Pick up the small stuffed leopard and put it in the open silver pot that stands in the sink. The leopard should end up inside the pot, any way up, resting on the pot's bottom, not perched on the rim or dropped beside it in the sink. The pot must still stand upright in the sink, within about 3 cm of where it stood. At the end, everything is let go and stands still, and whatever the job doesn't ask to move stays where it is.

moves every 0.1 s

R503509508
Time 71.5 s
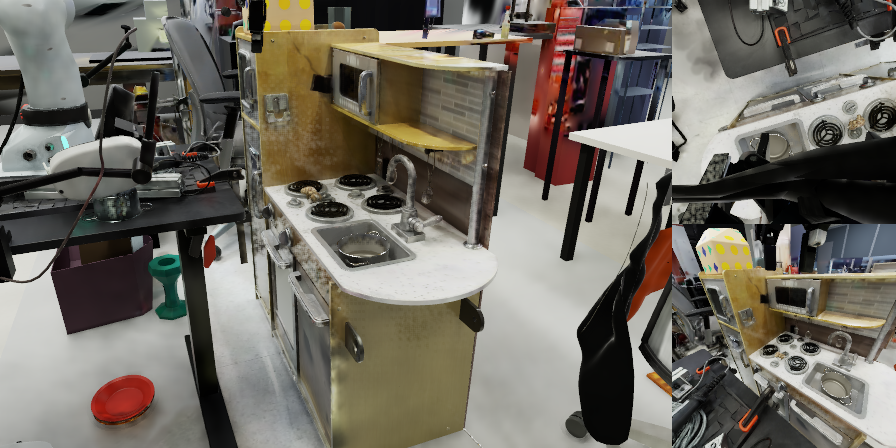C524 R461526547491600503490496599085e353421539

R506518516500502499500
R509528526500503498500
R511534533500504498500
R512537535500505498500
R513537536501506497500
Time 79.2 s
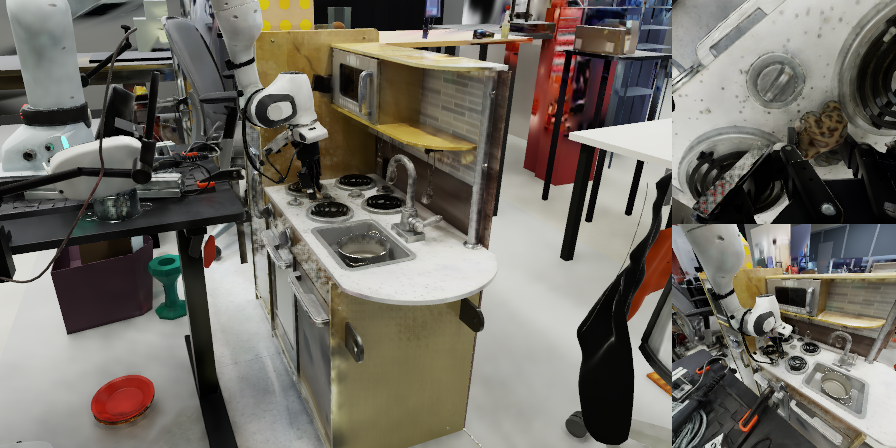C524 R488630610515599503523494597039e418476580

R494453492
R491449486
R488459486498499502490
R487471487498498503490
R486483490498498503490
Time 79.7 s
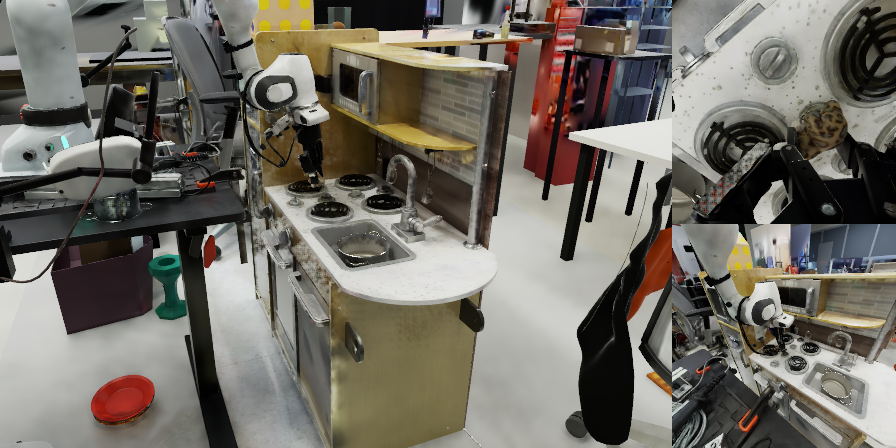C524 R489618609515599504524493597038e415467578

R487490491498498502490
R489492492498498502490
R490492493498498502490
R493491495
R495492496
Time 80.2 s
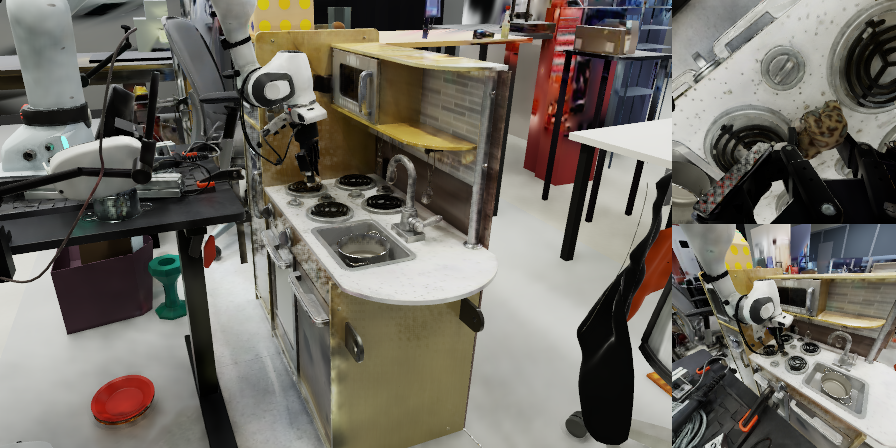C524 R487617607514599503523494597038e414465577

R498495497
R499498498
hold
R501502500
R501502501
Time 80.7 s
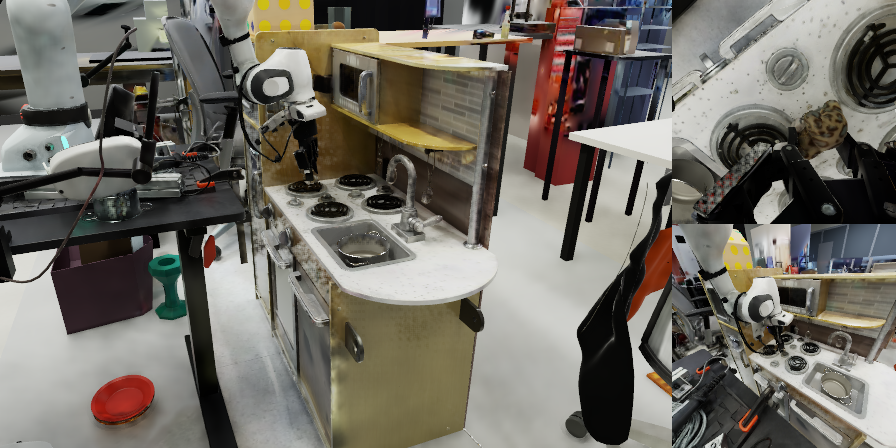C524 R486615606513599502522495597038e413463577

R502502501
R502502501
R502502501
R502502501
R502502501
R502502501
R508502487
R515502474
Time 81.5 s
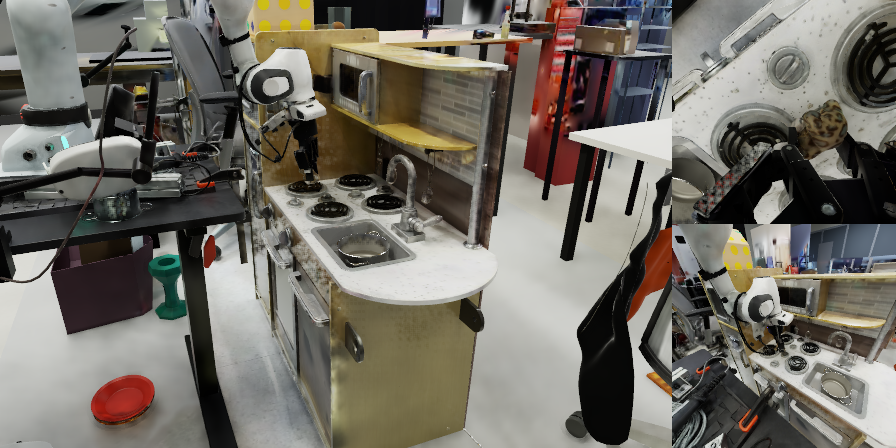C524 R487615605513599502523495597038e413463576

R515502473
R518501467
R520501465
R522501462
R517501472
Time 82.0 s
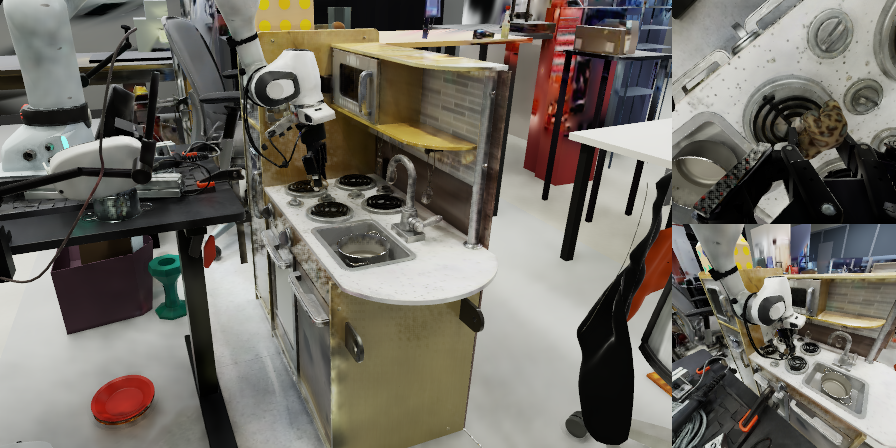C524 R493615591514599500523497597037e416463570

R517501473
R518502473
R520502468
R517502475
R518502472
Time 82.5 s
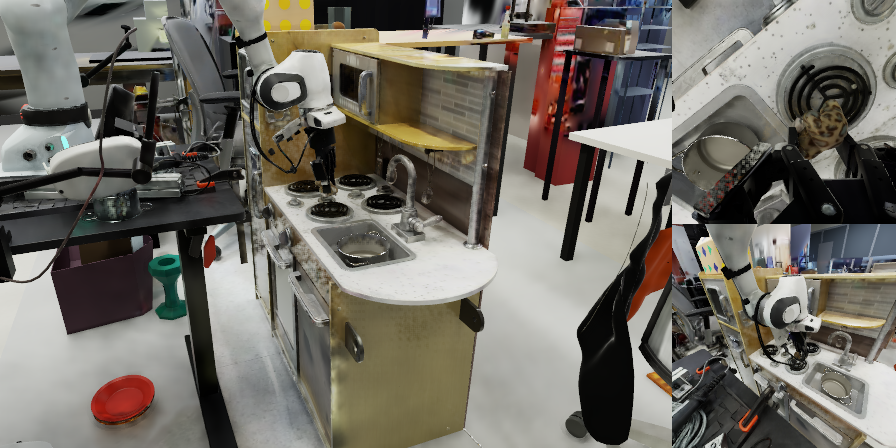C524 R499614577514599500524497597037e420464562

R519502471
R522502467
R519502474
R520503472
R521503471
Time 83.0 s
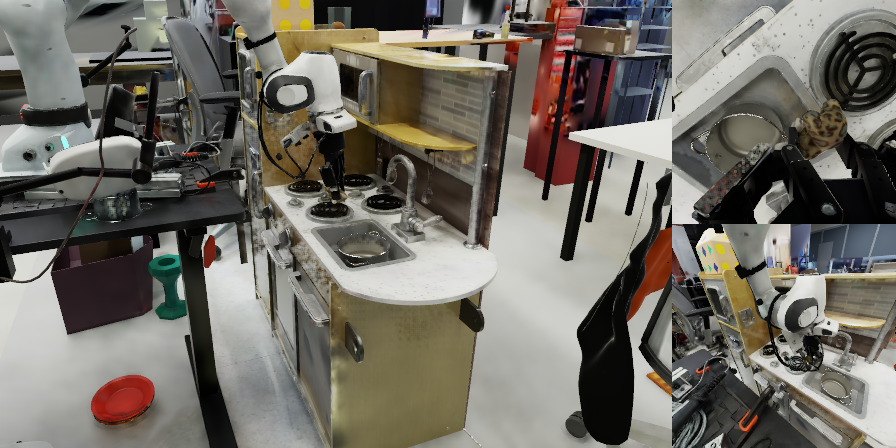C524 R505614565513599500524496597037e422465554

R523503467
R519503474
R520505471
R522507470
R524509466
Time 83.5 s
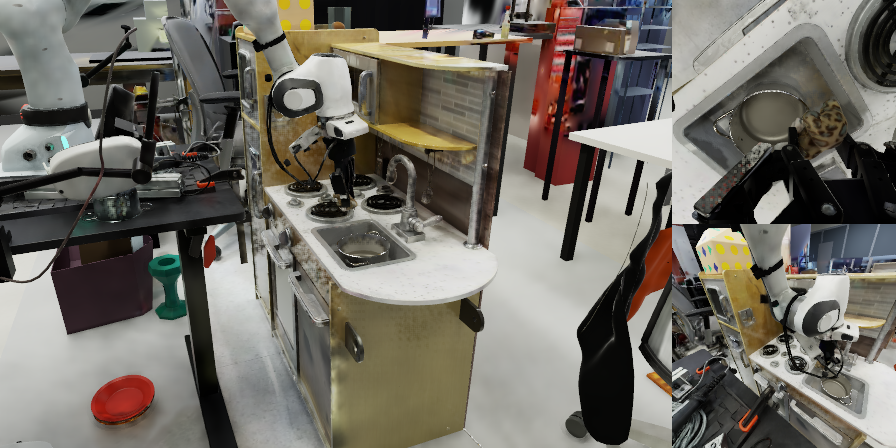C524 R511614552513599501524496597037e424468547

R521509473
R521519475
R520528478
R522536478
R519531484
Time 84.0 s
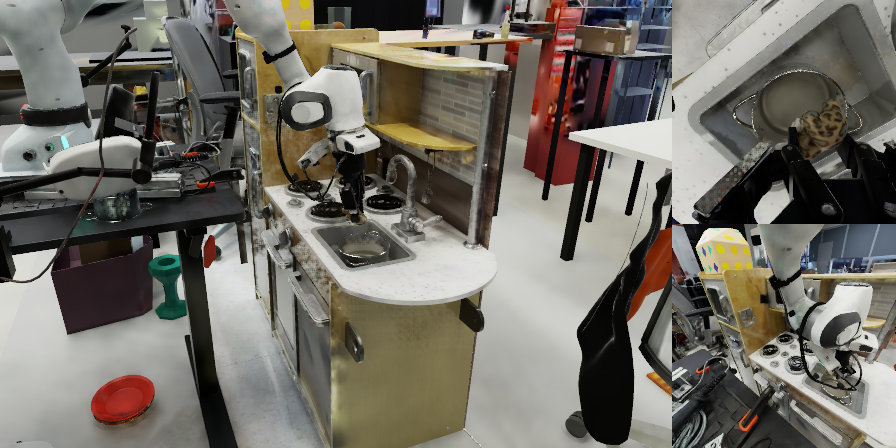C524 R517620541512599501524496597037e427475542

R517536489
R515539495
R513541498
R512539499
R512528499
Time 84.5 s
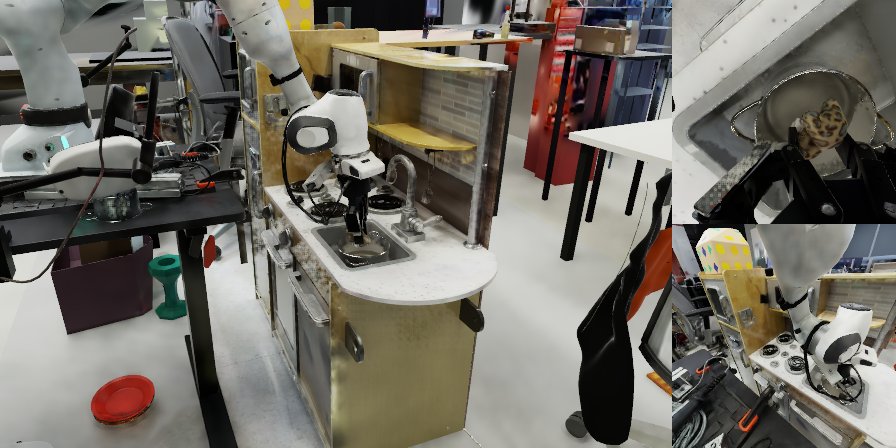C524 R518633539511599501523497597037e431487540

R512523499502499498490
R512519499502499498490
R510518499502499498490
R509517500
R508516500
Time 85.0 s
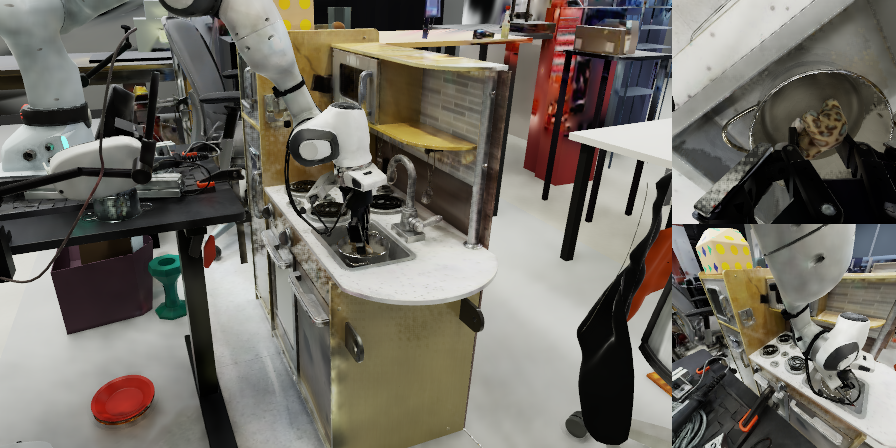C524 R520639539512599501523496597037e432493540

R507515500
R507514500
R507514500
R507512500
R506509500
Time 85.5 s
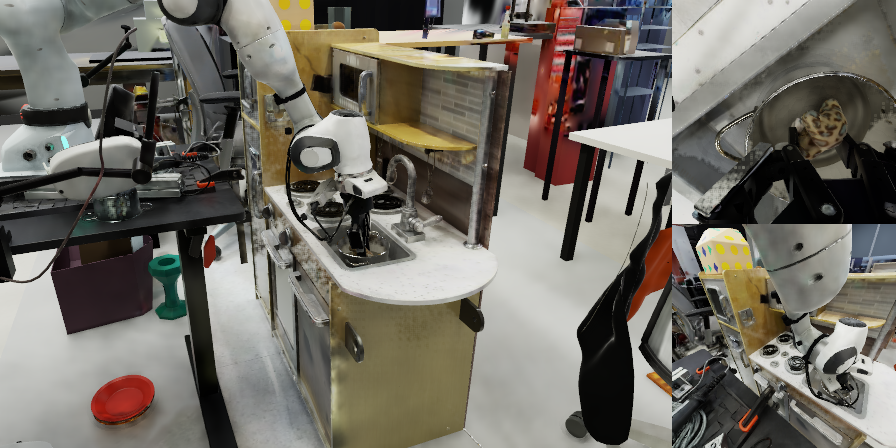C524 R520643539512599501523496597036e432497540

R506506499
R506504499
R505503499
R505503499
R504503499
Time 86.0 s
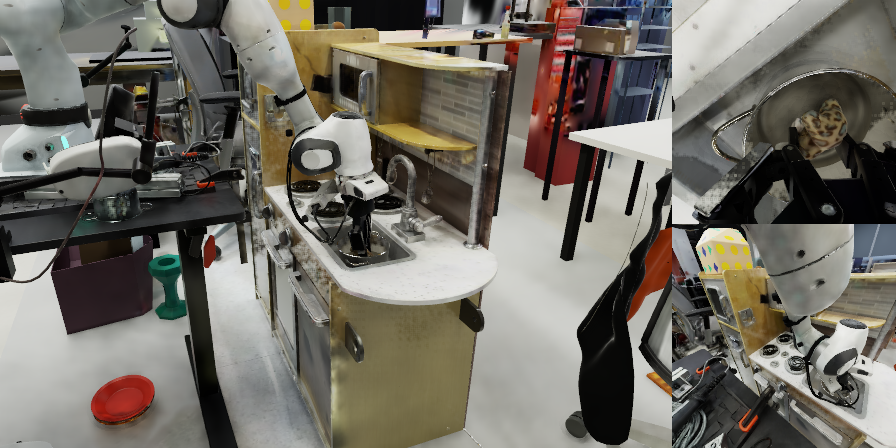C524 R521644539512599502522495597036e432498539

R503502499
R502502500
hold
R500500502
hold
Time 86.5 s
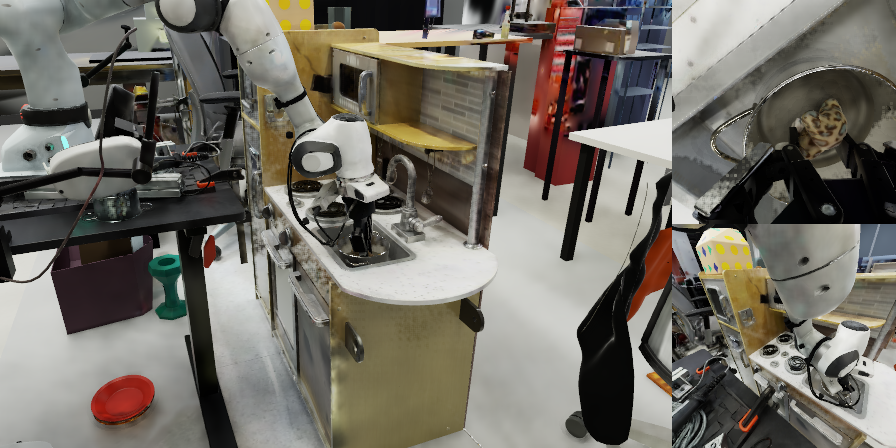C524 R522644539513599503522494597036e432499538

hold
hold
hold
R500499500499501499514
R500498500500501499514
R499498500500500500514
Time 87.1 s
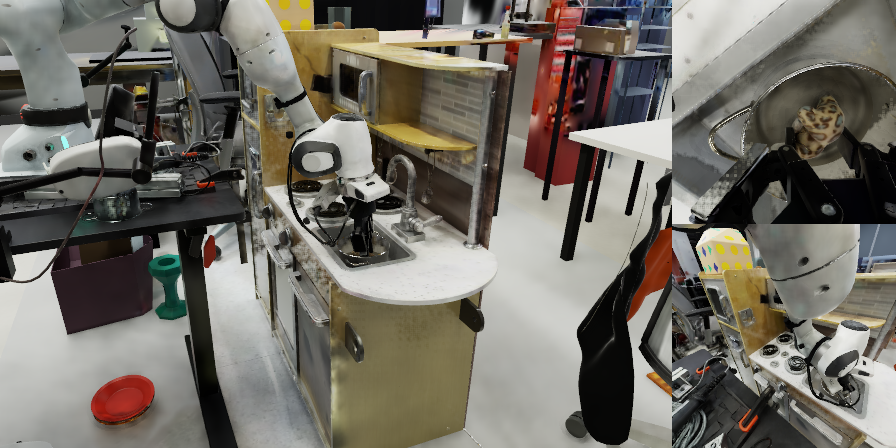C524 R522644539514599503522494597046e432499538

R498497500500500500508
R497489500
R496480499
R494464499
R492449499
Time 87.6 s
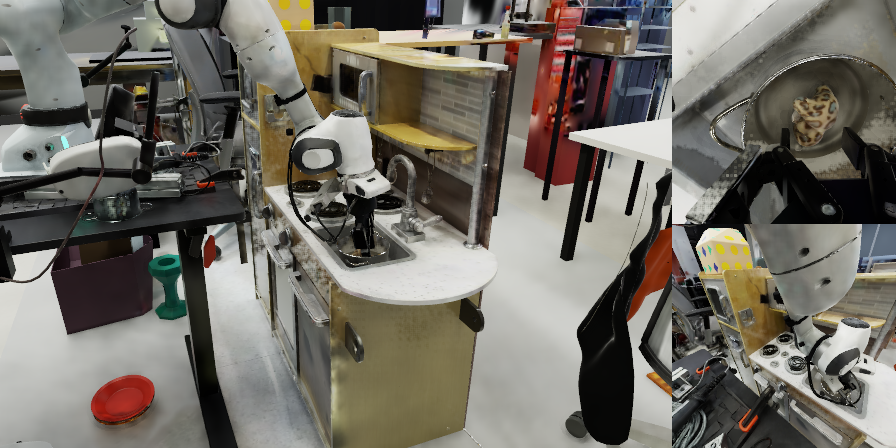C524 R524641539515599503522494597050e432496538

R489434499500501502534
R485425499500501502534
R481427499500501503532
R477433499500501504523
R476454499500501505514
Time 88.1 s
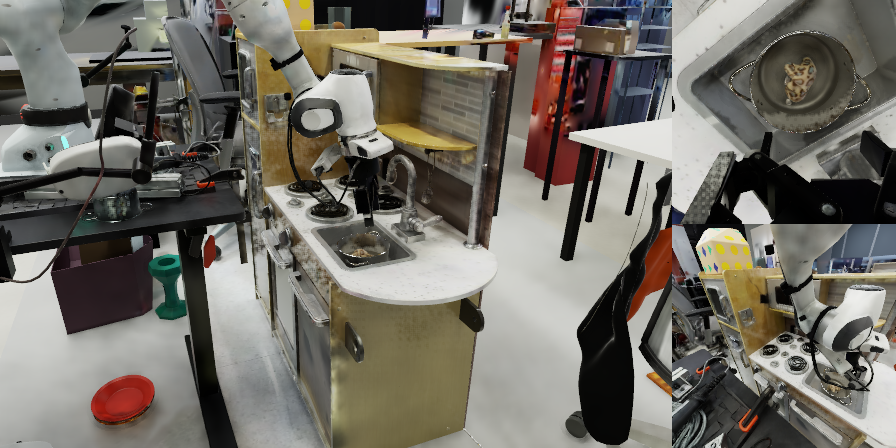C524 R525618539518598502521494598082e428479538

R477472499500501505505
R479487499500502505500
R483494499501502505500
R486496499501502504500
R489495498501502504500
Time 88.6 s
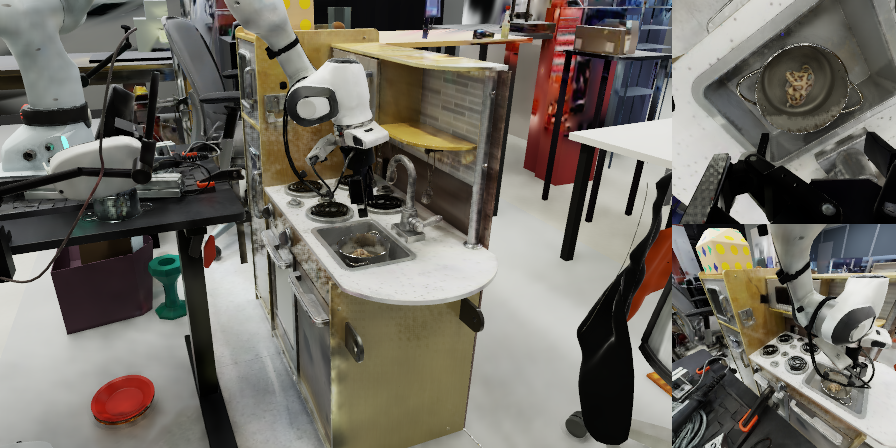C524 R521615539515599502521494598085e427473538

R491494498500502503500
R494493499
R497495500
R498498500
hold
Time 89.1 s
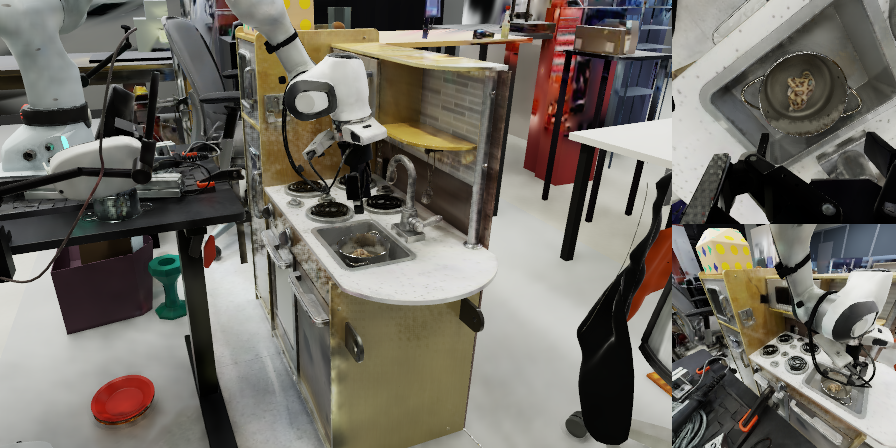C524 R519612539513599503523494597085e426471538

R501502500
R502502500
R502502500
R502502501
R502502501
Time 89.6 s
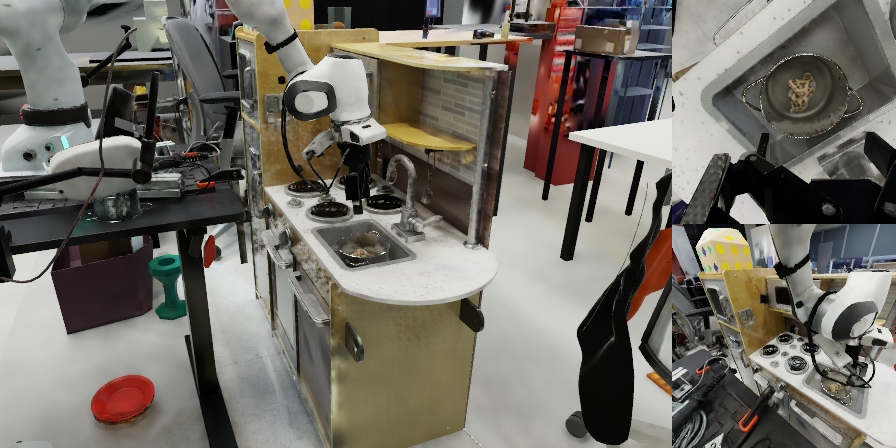C524 R519613539513599502523495597085e426471538

R503502500
R503502500
R503501499
R503501500
R503501500
R503501500
R502502500
R502502500
R502502500
R502502500
hold
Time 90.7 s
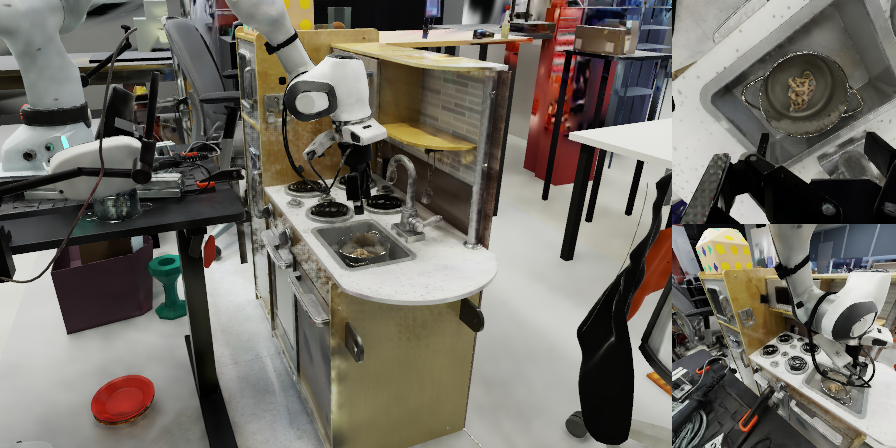C524 R520613539513599502523495597085e426471538

hold
hold
hold
